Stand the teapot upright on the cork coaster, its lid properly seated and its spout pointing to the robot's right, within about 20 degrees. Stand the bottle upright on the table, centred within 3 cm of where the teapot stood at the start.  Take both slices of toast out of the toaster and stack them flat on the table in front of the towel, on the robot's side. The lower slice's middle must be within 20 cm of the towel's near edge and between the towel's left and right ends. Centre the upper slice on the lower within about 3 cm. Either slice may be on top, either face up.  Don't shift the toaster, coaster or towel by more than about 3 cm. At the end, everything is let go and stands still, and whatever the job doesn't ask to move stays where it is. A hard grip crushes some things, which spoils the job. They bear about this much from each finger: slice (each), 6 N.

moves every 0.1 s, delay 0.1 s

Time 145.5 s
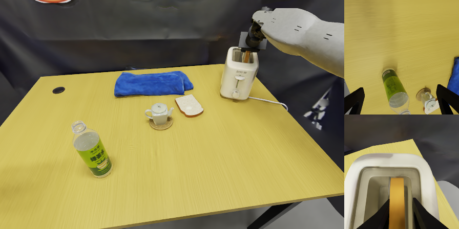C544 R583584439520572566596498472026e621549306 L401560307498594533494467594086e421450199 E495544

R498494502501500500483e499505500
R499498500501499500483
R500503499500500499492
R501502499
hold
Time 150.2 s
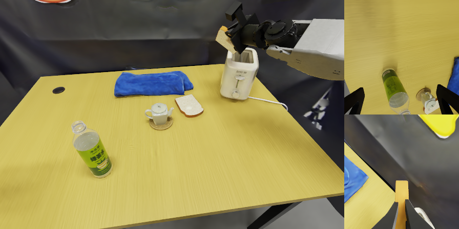C544 R547553410462522590566438543007e646547286 L401560307498594533494467594086e421450199 E495544

R483530482507486491500
R484531483507486491500
R482525483509486492500e503519496
R482524484509486492500e501522497
R488520488506491495500
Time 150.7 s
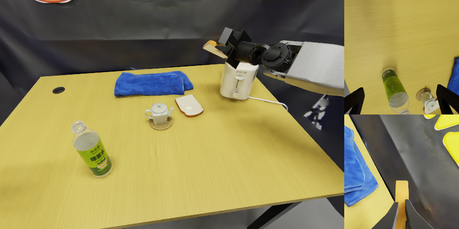C544 R536560402440512579542420544007e648553284 L401560307498594533494467594086e421450199 E495544

R489533488503492494500
R488532488505490493500
R488522489506490495500
R488523490505491495500e497518500
R486526489507490494500e496521501
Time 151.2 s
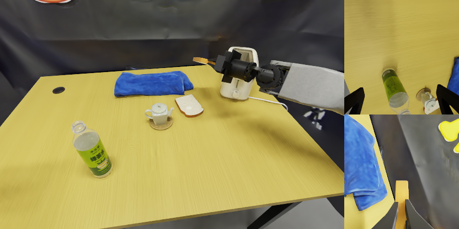C544 R529573395429512569526413541007e648559284 L401560307498594533494467594086e421450199 E495544

R485530488506490494500
R485538487503490493500
R484534487505490493500
R486523490506491495500e494515502
R485522489506491495500e493517503
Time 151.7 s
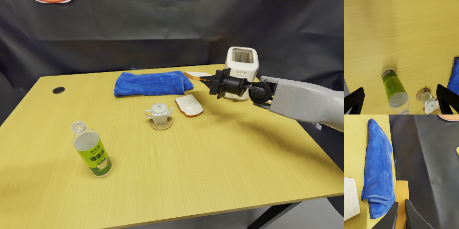C544 R522587389419513557508406534007e646566285 L401560307498594533494467594086e421450199 E495544

R485530487506490494500
R487534487504491493500
R488532490504492495500
R490527493504493496500e492516502
R491523495503495497500e492518501
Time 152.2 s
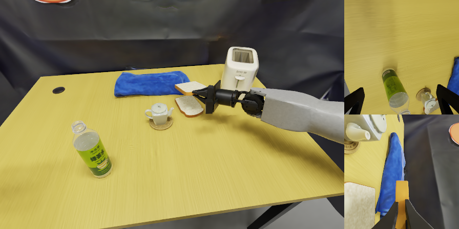C544 R516600384412516545494403524007e643572286 L401560307498594533494467594086e421450199 E495544

R494520495501497498500
R497521496
R500516499
R500513501
R500510500
